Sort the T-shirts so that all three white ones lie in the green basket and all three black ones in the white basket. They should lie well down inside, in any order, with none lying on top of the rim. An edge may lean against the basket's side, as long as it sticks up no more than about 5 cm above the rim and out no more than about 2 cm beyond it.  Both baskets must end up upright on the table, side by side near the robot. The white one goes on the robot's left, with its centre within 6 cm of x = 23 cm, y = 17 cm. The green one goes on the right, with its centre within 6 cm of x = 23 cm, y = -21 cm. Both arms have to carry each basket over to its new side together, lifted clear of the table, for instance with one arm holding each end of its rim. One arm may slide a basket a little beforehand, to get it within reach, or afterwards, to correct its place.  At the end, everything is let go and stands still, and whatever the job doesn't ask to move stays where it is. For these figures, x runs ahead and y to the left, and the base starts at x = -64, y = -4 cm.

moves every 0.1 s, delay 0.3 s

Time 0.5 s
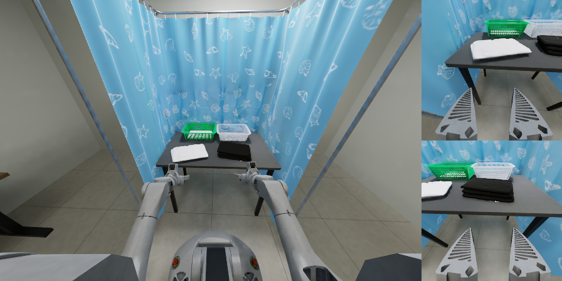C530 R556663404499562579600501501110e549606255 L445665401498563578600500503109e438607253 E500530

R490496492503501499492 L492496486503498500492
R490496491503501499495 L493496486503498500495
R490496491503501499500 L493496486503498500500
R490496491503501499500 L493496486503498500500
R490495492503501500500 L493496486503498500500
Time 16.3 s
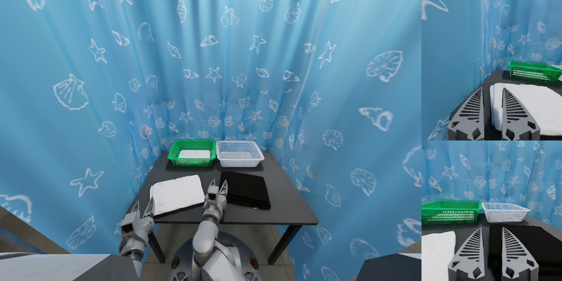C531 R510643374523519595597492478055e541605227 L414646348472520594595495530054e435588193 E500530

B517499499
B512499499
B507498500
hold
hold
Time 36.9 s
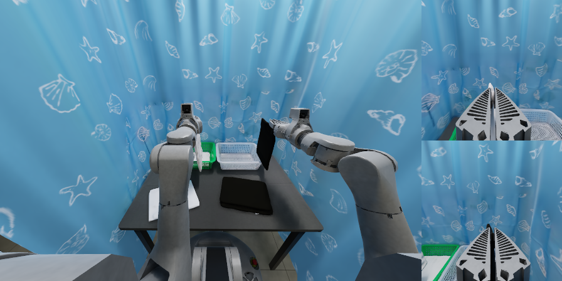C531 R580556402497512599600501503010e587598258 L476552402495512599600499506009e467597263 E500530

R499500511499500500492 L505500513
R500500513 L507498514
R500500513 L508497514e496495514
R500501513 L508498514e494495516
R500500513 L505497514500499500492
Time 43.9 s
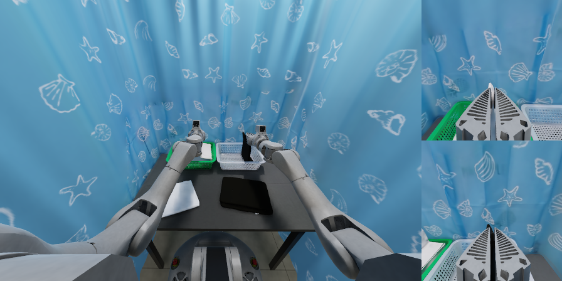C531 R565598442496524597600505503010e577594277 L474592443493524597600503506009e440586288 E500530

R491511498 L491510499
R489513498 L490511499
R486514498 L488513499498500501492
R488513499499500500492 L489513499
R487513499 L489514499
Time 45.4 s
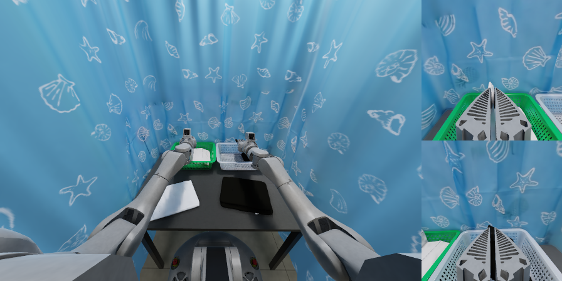C531 R552610441495527596600506503010e569595276 L460606442493527596600505506009e432587283 E500530

R491507500 L492512498
R490507500499499500492 L492511499
R488508499 L490512499498500501492
R486510499 L488513499
R487510499499500500492 L489514498
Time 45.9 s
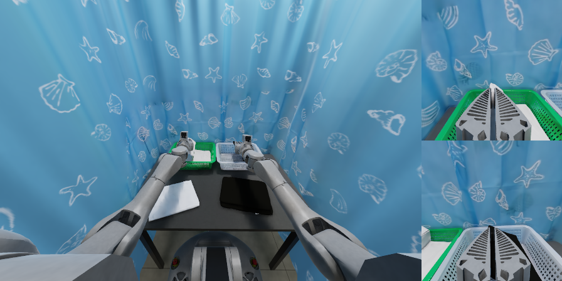C531 R547614441495528596600508503010e566596276 L456610442492528596600506506009e430587281 E500530

R487510499 L489515498
R487509499499499500492 L488514499498500501492
R487510499 L488514499
R490506500 L492510499
R489507499499500500492 L492509499
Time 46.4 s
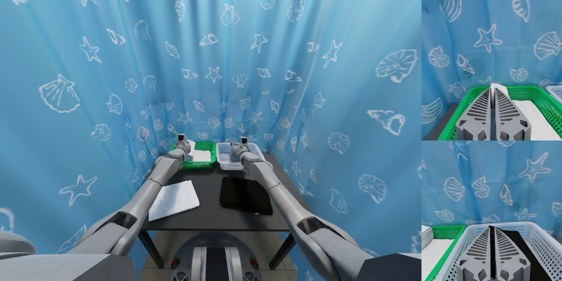C531 R542619441495529595600508503010e564595276 L451616442492529595600507506009e428587280 E500530

R488508499 L490511499
R486510499 L488514499499500501492
R487509499499499500492 L488514499
R487509499 L488513499498500501492
R486509500 L487512499
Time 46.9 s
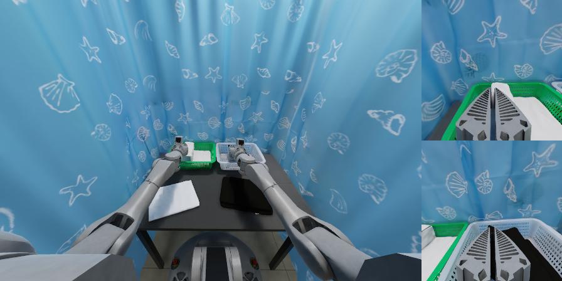C531 R538623440495531595600509503010e561595276 L446620441492530595600507506009e426587279 E500530

R486509500499500501492 L488512499
R490506499 L492509499
R489506499 L491510499
R488509499 L490511499499500501492
R487510499499499500492 L487513499
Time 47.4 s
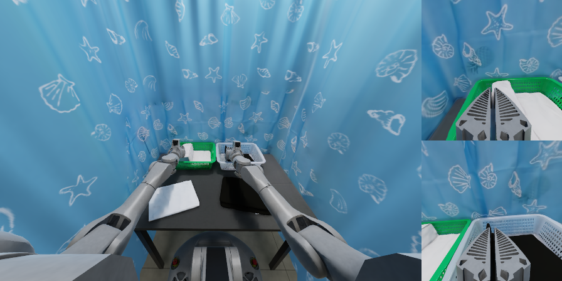C531 R533627440494532595599510502010e558595277 L440626441491532594599508506009e424586279 E500530

R487509499 L488512499
R486508499 L487512499499500501492
R486508499 L487512499
R487508499499499500492 L488511499498500501492
R489507499 L491508499
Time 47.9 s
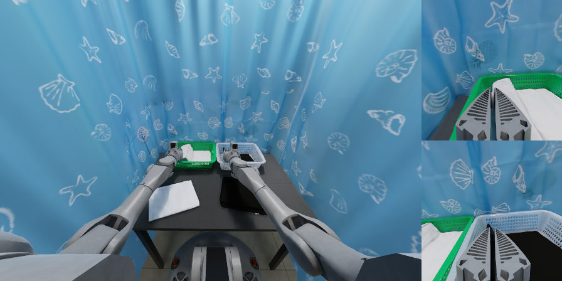C531 R529631440494533594599511503010e555594277 L436630441491532594599509506009e423586278 E500530

R493503500499500500520 L495504500499500501520
R495501499500500500520 L498502500500500501520
R496501499500499499518 L499500501500500500517
R497502499
R497502498
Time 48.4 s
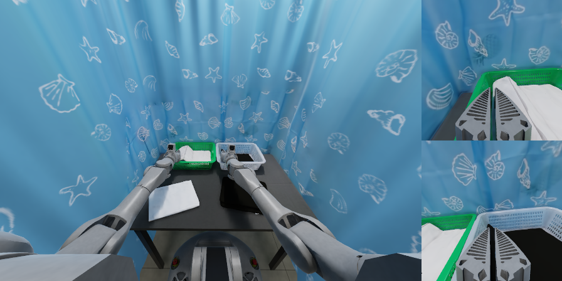C531 R525633440494534594599512502018e553593278 L432634440491534594599510506017e422586278 E500530

R497502498
R498502499
R499496498500500500518 L501495498500500500518
R501490497500500499518 L501489497500500500518
R502486496500500499510 L501487496500500500511
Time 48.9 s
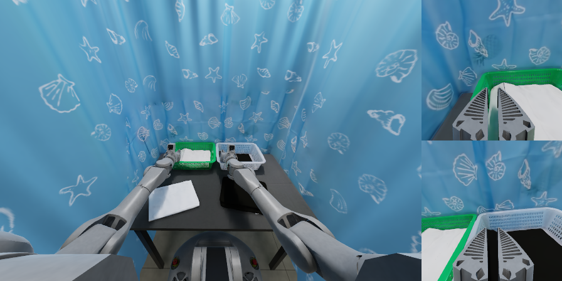C531 R525633440493533594599511503028e553593278 L432634440491533594599510506027e422586278 E500530

R503487496 L501488496
R503487496501500500500e498502494 L501488496500500499500
R504487496e498502494 L501487496
R501488495 L501488495501500499500
R502491497500501500500 L501492496e502504494
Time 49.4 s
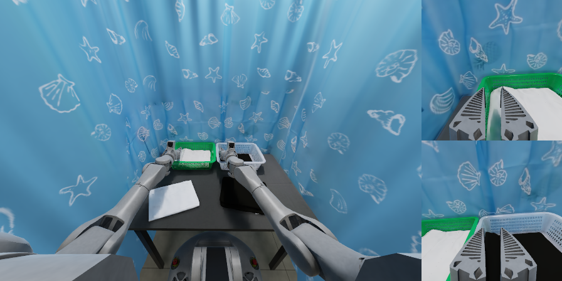C531 R526626439494532594599509504045e554594277 L433627440492533594599509506044e421586277 E500530

R504496498 L500499497
R502501499 L502502498
R502501499 L501502498
R502501499 L500502498
R502501499 L500502499
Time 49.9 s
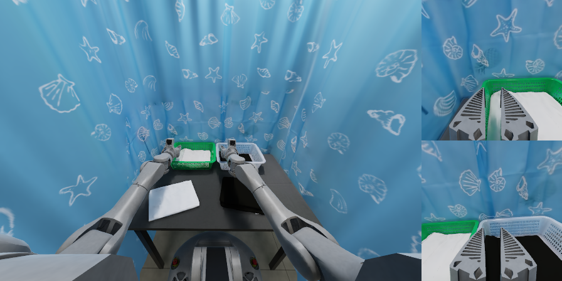C531 R525622438494532595600509504045e553595275 L433623439492532594600508506044e421587275 E500530

R502501500 L500502499
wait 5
R499501495 L499500494
R499500491501501499500 L497499488501499500500
R498500488 L496500485
R496499487 L496501484501499499500
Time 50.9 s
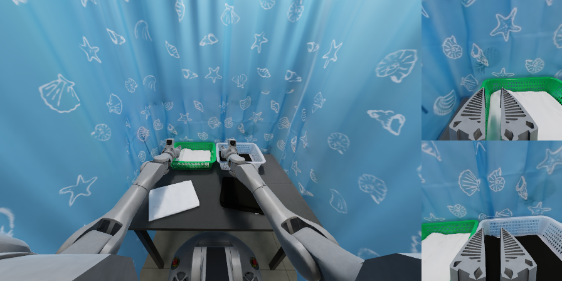C531 R526623438494532595600509503045e553595275 L433623438492532594600508506044e421587274 E500530

R496498488501500499500 L495500485
R496500488501501498500 L496500485501499499500
R496500488 L496500485
R495499488501500499505 L497501485501499498506
R496498488501500499505 L496500485501499498506
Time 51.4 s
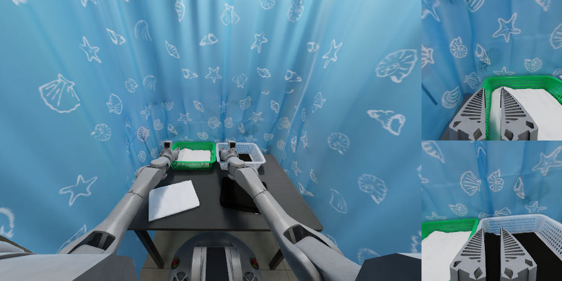C531 R526623433496531595600508501045e554597270 L432623431491531595599507507044e419590267 E500530

R496500487501501498500 L497499485
R496500487 L497498485502499499500
R495499487 L496499485
R496498488501500499500 L496499485502499499500
R497500488 L496498486
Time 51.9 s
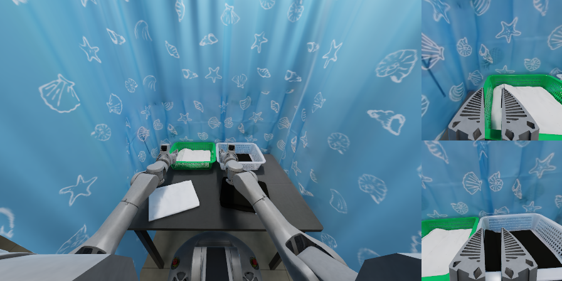C531 R525623427499530595600507499048e553598265 L430623424490530595599506509049e418591260 E500530

R497500488501501499500 L497499486501499498500
R496499488502501499500 L496498486
R495498488 L497498485502498499500
R496497488502500499500 L497499485
R497498488 L497500485
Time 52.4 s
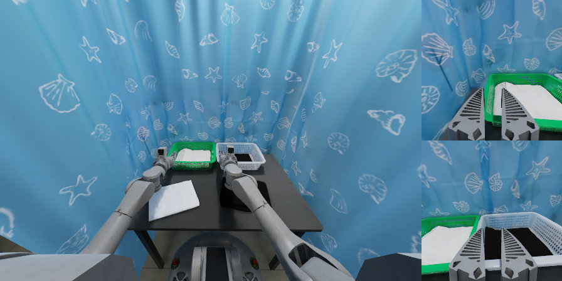C531 R525623422500529596600505498048e553600260 L428623417489528595599504510049e417593252 E500530

R496498488501501499500 L496499485501499499500
R496497489 L496498486502499498500
R495498488501501499505 L497499486502499498505
R496499488501501499505 L498500486501499499505
R495499488502500499500 L498501485501499499500
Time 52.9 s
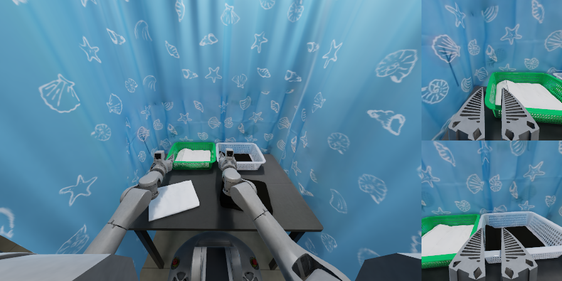C531 R524623416502528596600504497048e554601255 L427623410487527596599503512049e417593245 E500530

R496498488 L497500485501498499500
R497499488501501499500 L496501485e505502483
R496499488 L497500485502499499500
R495498488 L498501486
R496499488502500499500 L498501486501499499500
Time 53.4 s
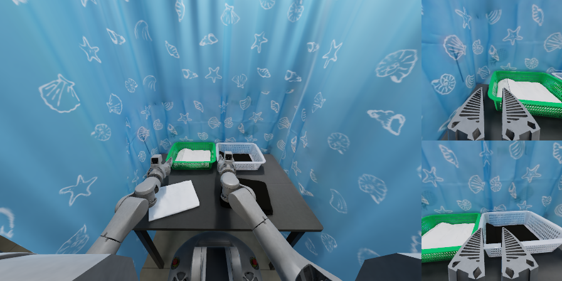C531 R523624410504527596600502495052e554601250 L425624402485526596599502515053e417594237 E500530

R496500488 L497500486501498499500
R496501488501501499500 L497501485
R497500488e495499489 L497502485501498500500
R495499489 L497502486
R495500488501501500500 L498502486502498499500
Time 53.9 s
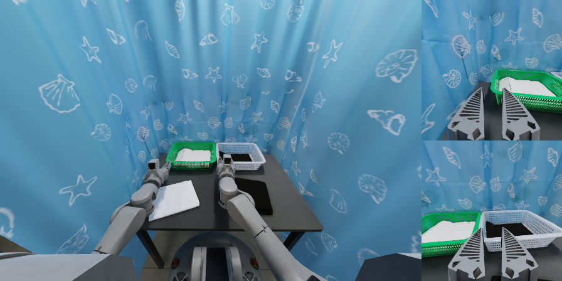C531 R522624405506526596600501494052e553601245 L424625396484525596599500516053e419594230 E500530

R497499489 L497501486
R495500489502500499500 L497502486
R496500489 L497502486501498500500
R496502488501501499500 L498503486
R497502488 L499503486501498499500
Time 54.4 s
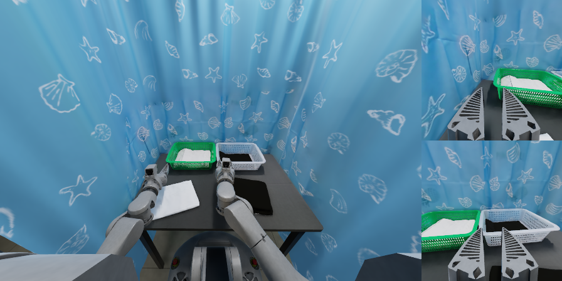C531 R521625400508525596600500492052e552601241 L423627389482524595598499519053e420593224 E500530

R495501488 L498503485
R496501488501500500500 L498503485501498499500
R496500489502501499500 L498503486
R496501489 L498502487
R496503489 L498503487501498500500
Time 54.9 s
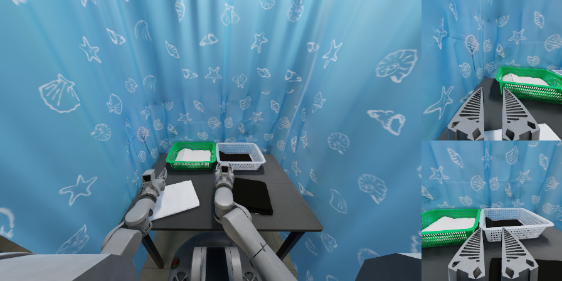C531 R521627394509524597600499490052e552601236 L422630381479523595598499522053e421592217 E500530

R496503489 L497503486
R496503489501500499500e492497488 L498504485501498500500
R496502489e490496487 L498504485
R496505488500501500500 L498504486501498499500
R497504489 L498504486
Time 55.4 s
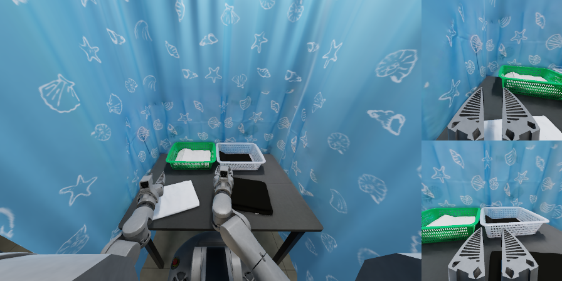C531 R520629390511523597599498489052e552601233 L421632375477522595597499524053e422591212 E500530

R496503489 L498504486
R496503489501501499500 L498505486500498500500
R496504489 L498504486e507498489
R495504489 L499504485501498499500
R496503489e491495488 L498504485
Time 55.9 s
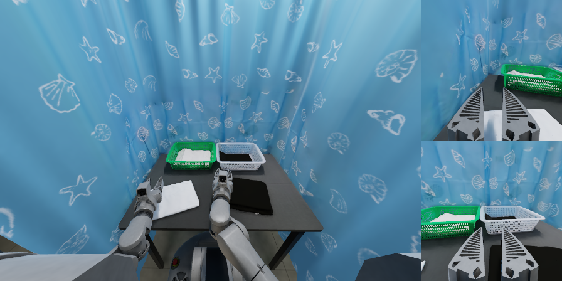C531 R519631384513523597599497487052e549599227 L419634367474522594596499527053e424589207 E500530

R496503488501500500500e490494488 L497505485501498500500
R496505488501501500500 L498504486
R496505489 L498504486501498499500
R495504489 L498504486
R496501493e499499496 L499502491e503498495
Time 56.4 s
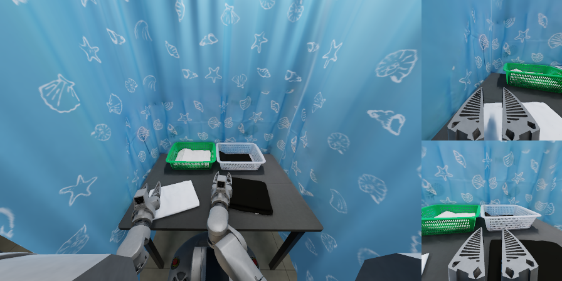C531 R519634379515522597599496486052e547598223 L419637360472521593596498529053e426588202 E500530

R496501493500501499500e496498495 L499502491501499500500
R497500495e501500499 L499500494e502499497
R495501493 L499502492500498500500
R497500496e506501500 L500501494e501499497
R496501495 L499501492
